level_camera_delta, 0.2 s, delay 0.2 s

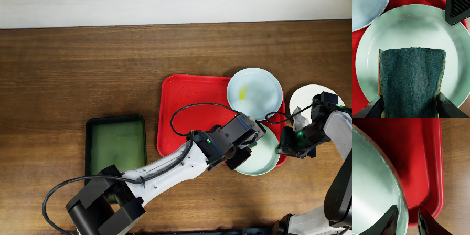R 321 856 226, -26 96 -6, 94 24 -25, 19. L 180 794 221, 50 83 26, 57 -8 -82, 39. Camera 898, 0 93 36, 100 0 0

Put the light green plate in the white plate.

R499507497496500501501 L509503498498502499489
